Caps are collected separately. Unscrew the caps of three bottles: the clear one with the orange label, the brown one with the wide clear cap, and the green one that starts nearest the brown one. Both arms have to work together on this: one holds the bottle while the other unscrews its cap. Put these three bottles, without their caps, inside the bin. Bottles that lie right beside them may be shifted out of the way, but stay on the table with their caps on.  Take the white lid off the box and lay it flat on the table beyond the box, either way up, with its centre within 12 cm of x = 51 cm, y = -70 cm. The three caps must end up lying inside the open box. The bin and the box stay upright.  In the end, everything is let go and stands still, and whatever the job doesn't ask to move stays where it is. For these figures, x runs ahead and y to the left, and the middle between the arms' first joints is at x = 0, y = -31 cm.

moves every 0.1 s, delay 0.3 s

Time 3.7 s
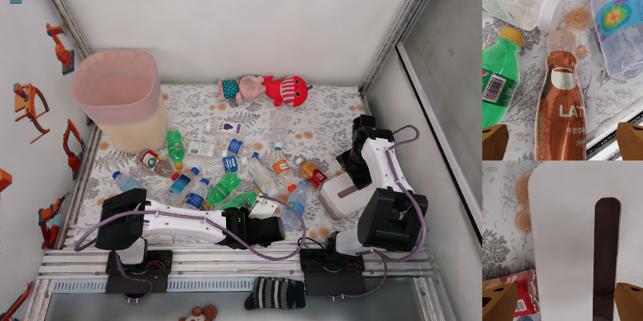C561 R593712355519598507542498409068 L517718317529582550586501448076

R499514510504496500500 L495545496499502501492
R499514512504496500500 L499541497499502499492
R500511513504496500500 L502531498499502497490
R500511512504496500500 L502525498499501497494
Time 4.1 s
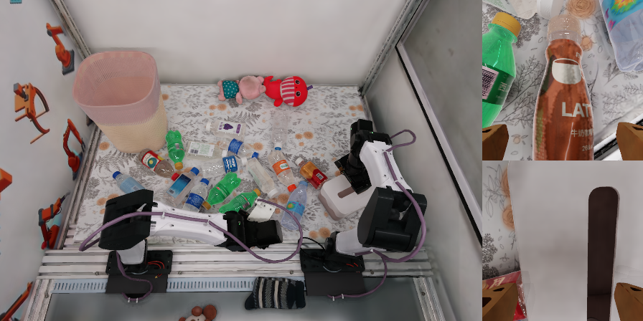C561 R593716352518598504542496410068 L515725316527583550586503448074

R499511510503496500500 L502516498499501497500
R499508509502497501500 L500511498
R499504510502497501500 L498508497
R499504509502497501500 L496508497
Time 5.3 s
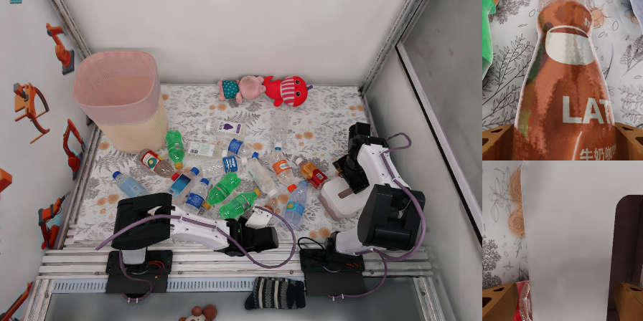C561 R593720355518598508545499411068 L515736316529582550586501448064

hold
hold
hold
R500500500499500500495 L499500500500501501495
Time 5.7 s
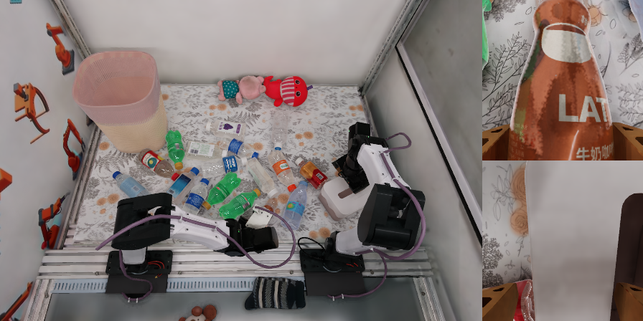C561 R593720355517598509546500411068 L516737316529582549585500448064

R500500500499500500495 L499500500500501501495
R500500500499500499494 L499500500500500501494
R500499500500500499494 L499499500500500500494
R500498500500500499494 L499499501500500500494
R500498500500500499494 L499499501500500500494
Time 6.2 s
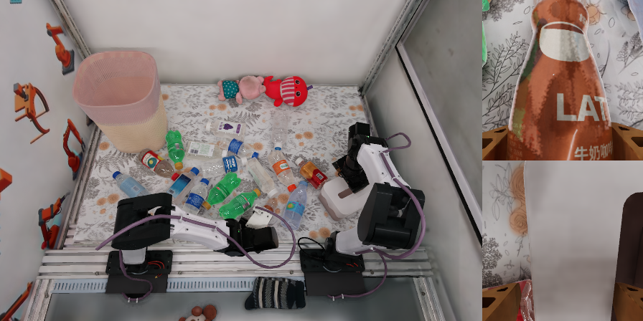C561 R593721355517598508546499411062 L516737315529582548585501447058

R500498500500500499494 L499499501500500500495
R501498500500500499494 L499500500500500500495
R501498500500501499494 L499499500500500500507
R501498500500501500494 L499500500
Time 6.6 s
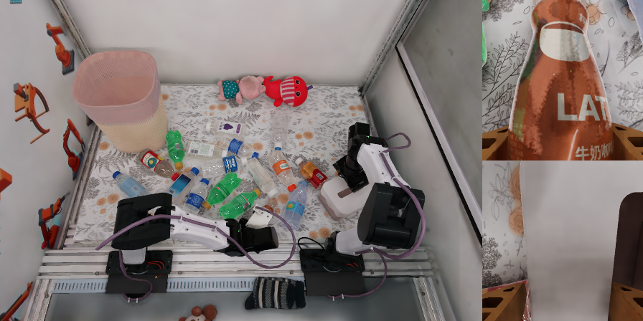C561 R593721355517598508546499411054 L516737315529582548585501447056

R501498500500500500495 L499500500
R501498500500500499495 L499500500
R500493500500500500507 L499487501
R501488500 L499475500
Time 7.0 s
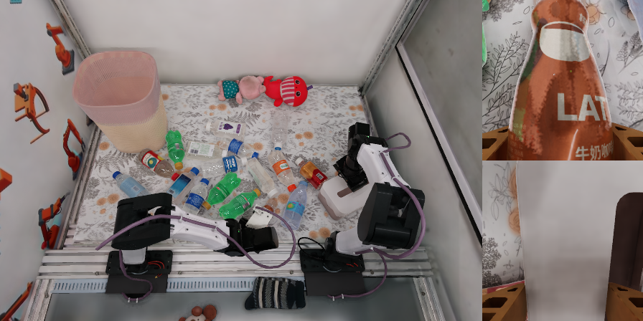C561 R593721355517598508546499411051 L516737315529582548585501447056

R501476500 L500456500
R501467501 L503439501
R500460504 L505429507501502496500
R500458505 L499430511502505496500
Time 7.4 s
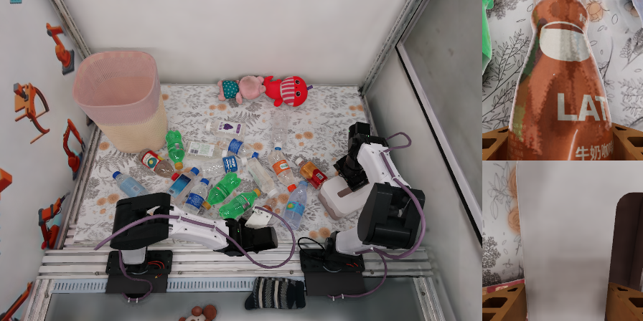C561 R593719355517598507546498411051 L513735315527583548585503447056

R500464515 L487443524504513495500
R500473524 L481452537505520493500
R500492542497501500500 L476463552507530489500
R499504555497501500500 L478471558509539485500
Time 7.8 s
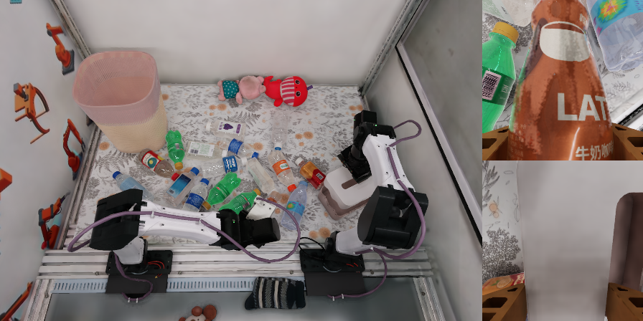C561 R593706359518598511545502411051 L515715317535581547582499442056

R500511566 L485473560511547481500
R501513571 L493468558513552477500
R502515568 L499464552515556474500
R502518562 L500463547516557473500
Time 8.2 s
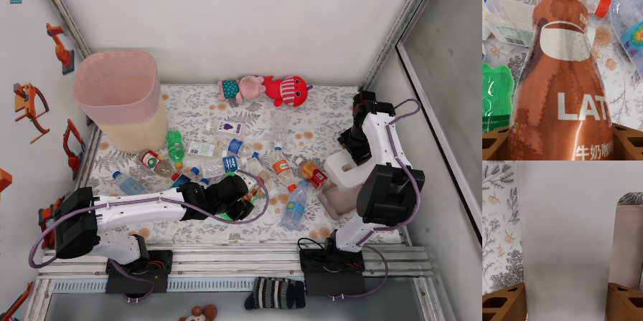C561 R593705376517598507546499411051 L499710338549578540568495427056

R501525548 L504465538515553475500
R501532538 L505462532515548475500
R500538525 L507467511511536481500
R501540521 L509475496507524486500
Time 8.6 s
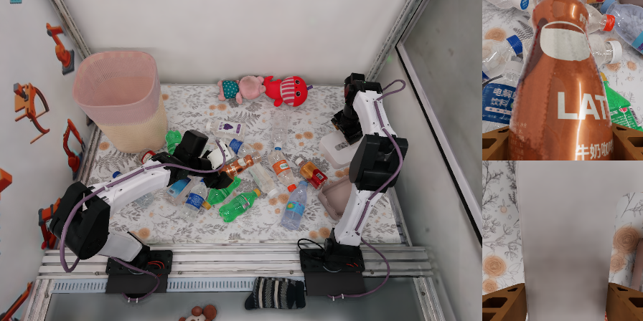C561 R593711397517598509546500411051 L491708357571567522538491408056

R501536518502502498500 L509483486502515490500
R501535516503502498500 L507486490500509493500
R500531510 L506487494500506494500
R500528507 L506488496499505495500
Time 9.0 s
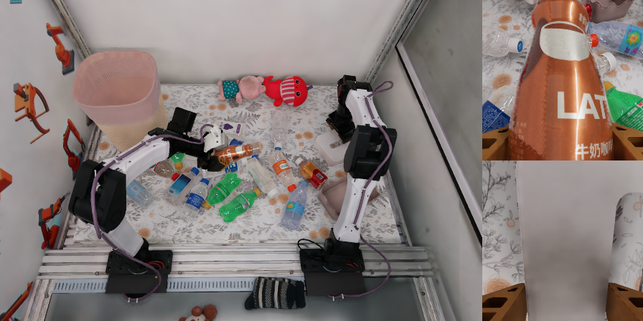C561 R593723404516598506545498411051 L490702364583555506508499400056

R500519506 L505488498499503495500
R501513505 L504491500500502497500
R500510503 L502497500
R500510501
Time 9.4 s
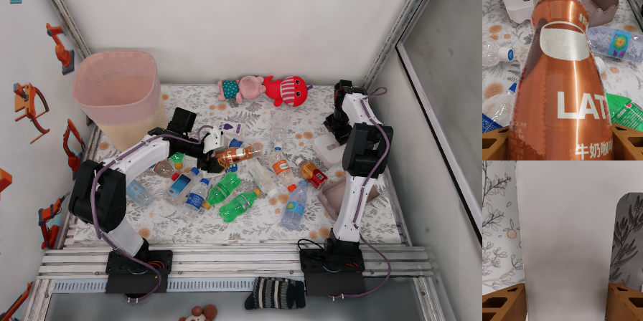C561 R593729406517598507544499410051 L491700363586552502503499400056

R500510501500500499514
R500510500499500499508 L500502501
R500509500
R500507500
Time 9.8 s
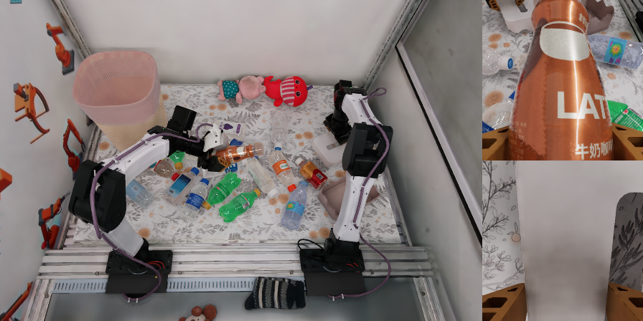C561 R593729407517598508544500410053 L492699362586550501502499400056

R499506500
R499504499
hold
hold
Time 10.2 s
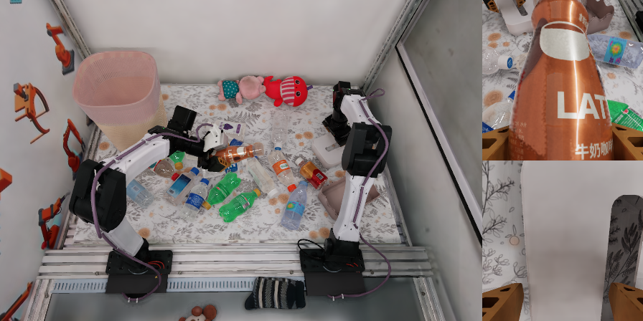C561 R594731407518598507544499410060 L492699362586550501502498400056

hold
hold
hold
R500491500
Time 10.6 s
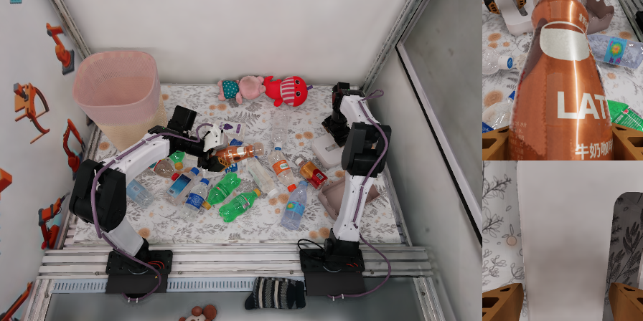C561 R593732407518598507544498410060 L492699362586550501502498400056

R500483500
R500470498
R500456496
R496444490501500502500
R492435483502501504500
R477430477504501511500
R462425475507502518500
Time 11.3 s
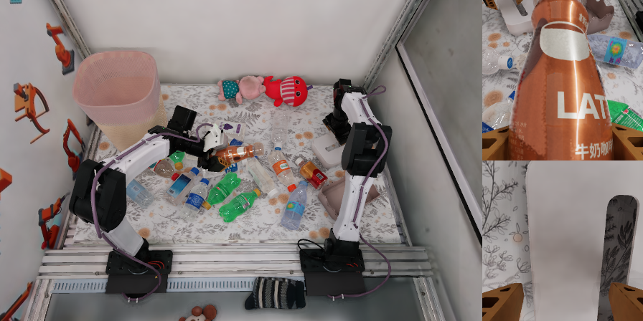C561 R593726407518598507544498410060 L492699362586550501502498400056

R440431476509503528500
R424441476510503537500
R414453473508503543500
R409461468505503547500
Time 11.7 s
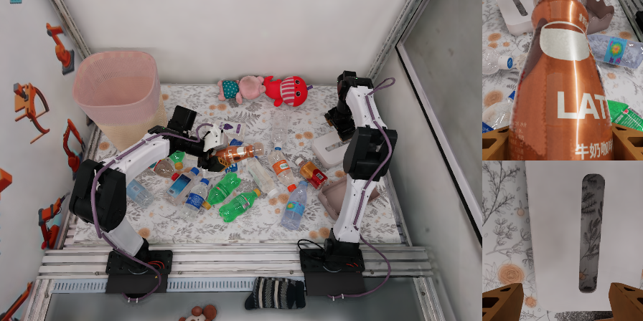C561 R587712402508599509542505409060 L492699362586550501502498400056

R410461467504503550505
R410457468504502552505
R414452464503501553505
R418447460502499554500
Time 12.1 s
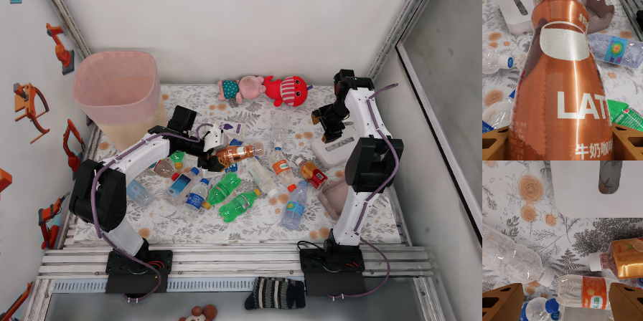C561 R563705391472595510533520408061 L492699363586551501502499400056

R425446455500497553500
R432444452499496553500
R444446456499495548500
R453447459499494544500
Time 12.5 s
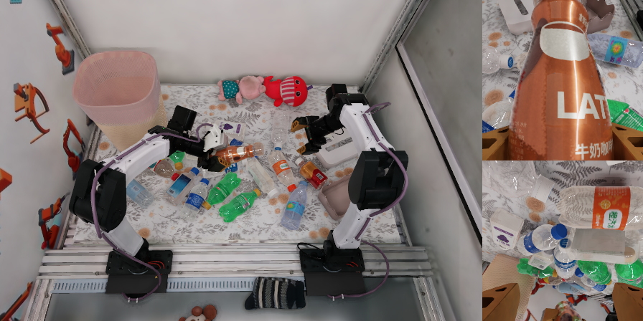C561 R544700379438578508522526406065 L492699363586551501502499400056

R469453476502495533500
R482460488504496523500
R490466496505497516500
R494471496505498512500
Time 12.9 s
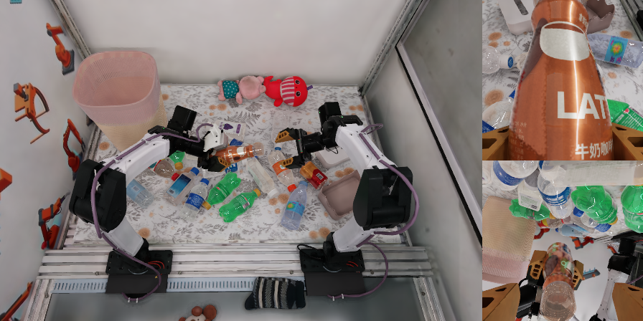C561 R529694365414551501513525404065 L492699363586551501502499400056

R495474496505498510500
R496475495504498510500
R497478495504498508500
R498483496503498506500
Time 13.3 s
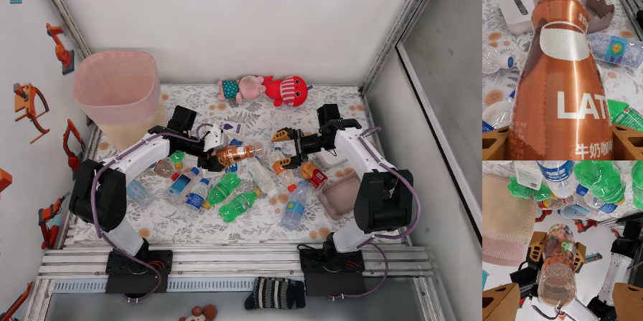C561 R526690364409542501511526404065 L492699363586551501502499400056

R498490498501499504500
R499495499
R500497500
hold
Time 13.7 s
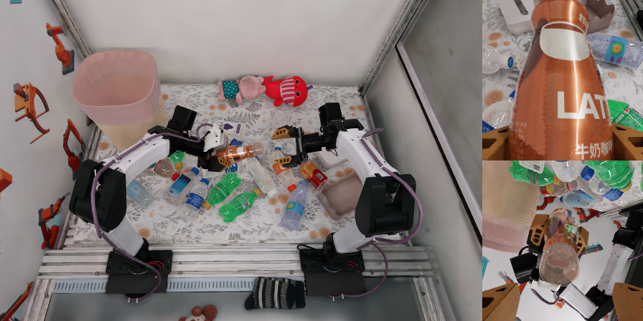C561 R525685363407536500511529405065 L492699363586551501502499400056

hold
hold
R499499502 L500500500500500500490
R498498503499500499500
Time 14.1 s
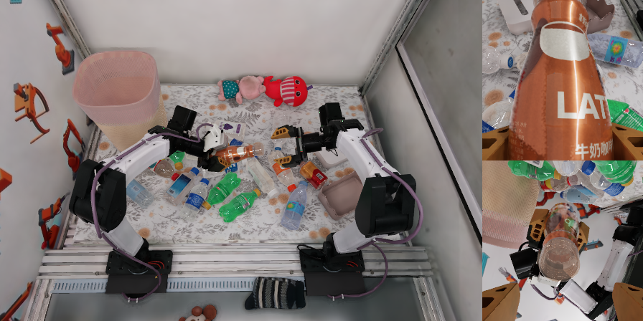C561 R525685362406534500511529405065 L492699363586551501502499400056

R496498504497500499500
R494499506496500499500
R489503505495500498500
R485508504494500498500
R482512505495500498500
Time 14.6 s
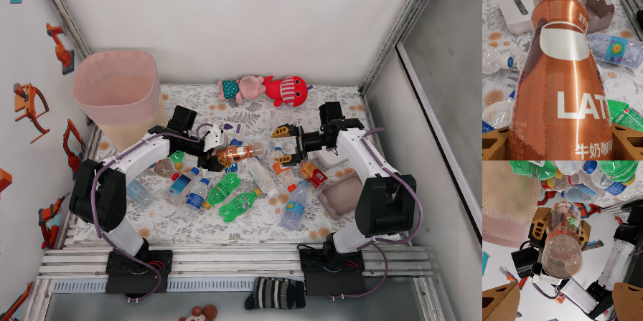C561 R524683363406534500511530405065 L492699363586551501502499400055

R480515506497501498500
R482518506497502497500
R485520506497503497500
R492516507498503496500
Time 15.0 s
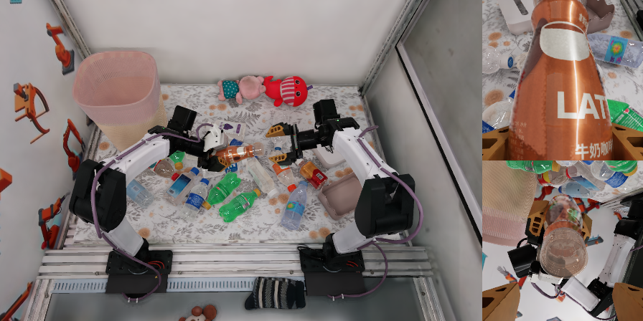C561 R519682363406533497513527405065 L492699363586551501502499400055

R497513507499503496500
R499512506499503496500
R500512505499502496500
R500512504499502496500
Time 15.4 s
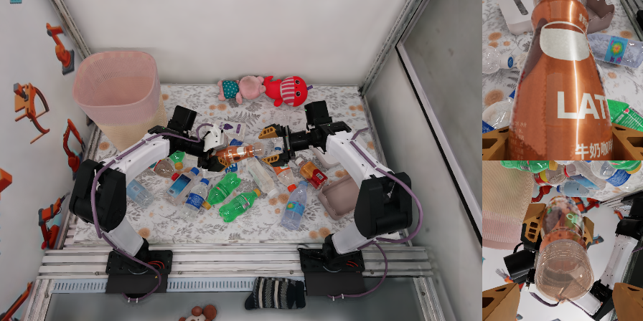C561 R515684363406533496513525404065 L492699363586551501502499400055

R500512504499502496500
R500512503499502497500
R500510502
R500508501
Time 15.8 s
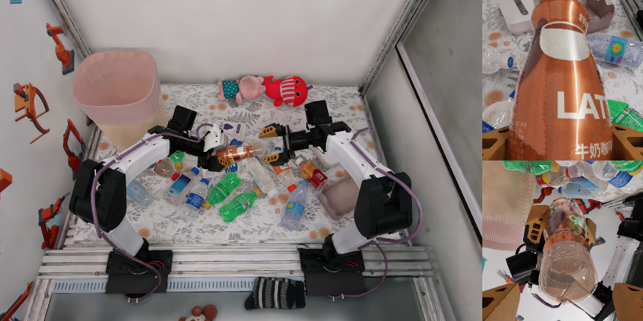C561 R515684363406534497512525404065 L492699363586551501502499400055

R499504501
R499503501
R500503500
R500503500
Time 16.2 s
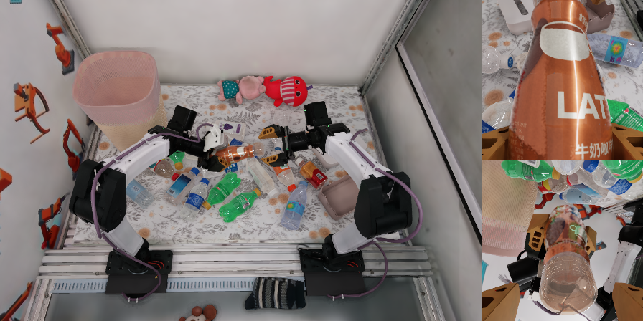C561 R515686364407536498511525404065 L492699363586551501502499400055

hold
hold
hold
hold
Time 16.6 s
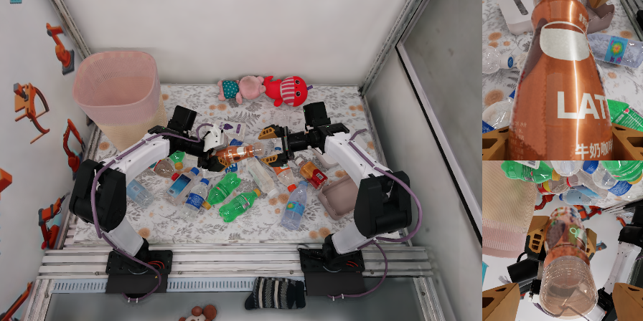C561 R515687364407536498511524404065 L492699363586551501502499400055

R499499500500500500483
R499500499500500500483
R499500499500499500466
R499500499500499500475
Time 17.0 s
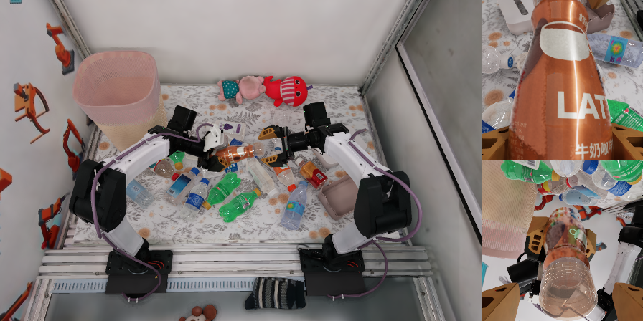C561 R515687364407536498511524404062 L492699363586551501502499400055

R499499500501499500487
R499499500501500500488
R499499500501500500488
R499499500501500500488
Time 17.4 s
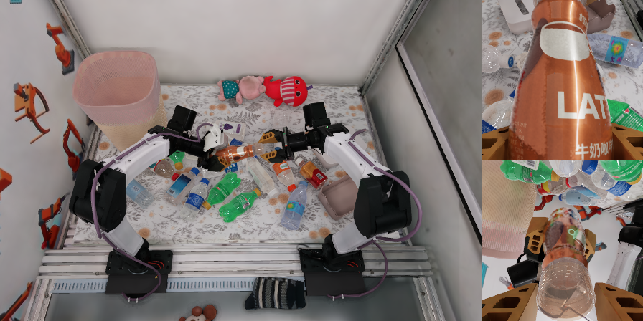C561 R515687364407536498511524403038 L492699363586551501502498400055

R499499500514494500490
R499499500527489500490
R500499500548482500490
R500498500563476501490
R500498500574472501490
R500498500579470501490
R500497500582469501490 L501498500
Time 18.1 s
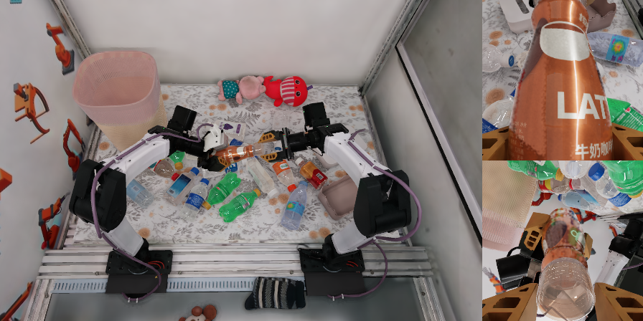C561 R515688364407536498522552417038 L491699363586551501502499400055

R500497500582469501490 L501498500
R502496500583469501490 L501498500
R503495500583469501490 L501498500
R505494500583468501490 L501497500
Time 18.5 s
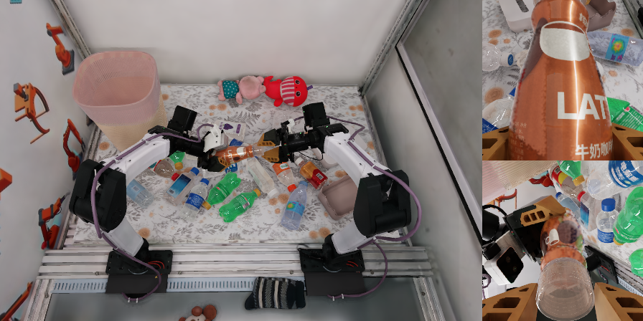C561 R515688364407536498536591482038 L491700363585552501502498400055

R507493499583468501490 L501497500
R509492499583468501490 L502496499
R511490499584468501490 L502496500
R515489499573472501490 L502496500
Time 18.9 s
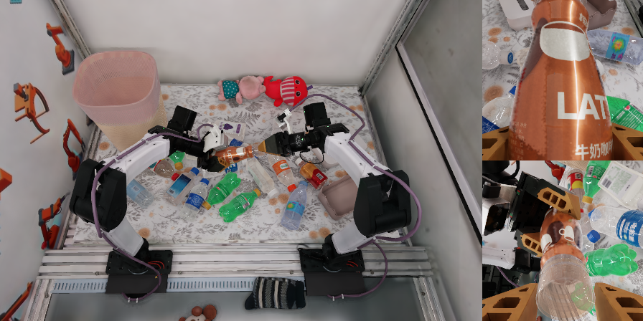C561 R516688364407537499529576558038 L491700363585552501503498400055

R519488500562476501490 L501497500
R516489501542484501490 L500497501
R511492500524491501490
R506493498511495502490
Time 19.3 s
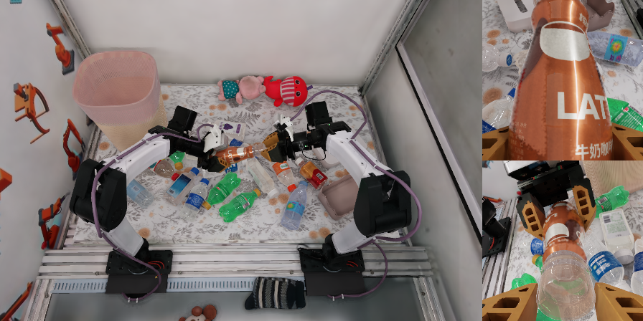C561 R518687364407537498505518598038 L492700362586551501502498400055

R505492499506497502490 L498502501
R505492500503499502490 L498502501
R504491501 L498502501
R503492501 L498502501
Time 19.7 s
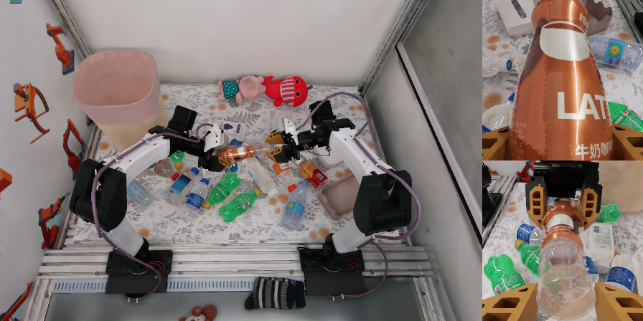C561 R520687364407538498497499600038 L492699362587550500501499400055

R502493500 L498502501
R501495499 L498501501
R500497499 L498502501
R500498499 L498501501
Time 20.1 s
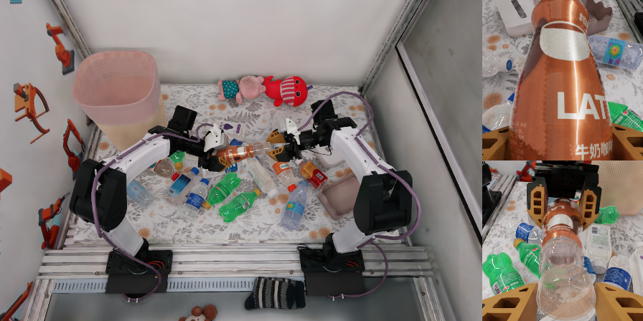C561 R521686364407537498497497600038 L492699362587550500501499400055

L498501501
hold
hold
hold
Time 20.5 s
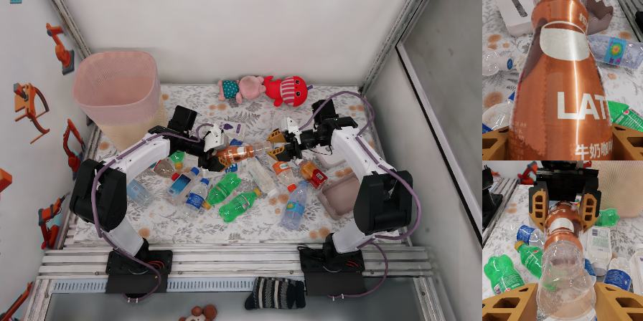C561 R521685364407536498497497600038 L492699363587550500501499400055

hold
R511500501498503497507 L494490508498493503507
R523501501495506493500 L488479518497486506500
R537507502491511485500 L479464529496477509500
R546516500487515478500 L471455537496469511500
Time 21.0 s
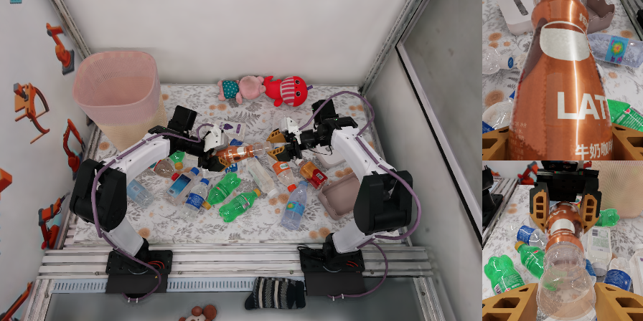C561 R521685364407536498497498600038 L492699363586551501502499400055

R552527495481519470500 L461451540494462512500
R557534491478523465500 L455453541492458513500
R561534486476526463500 L450456538491454511500
R566534483475528462500 L446457537492452510500
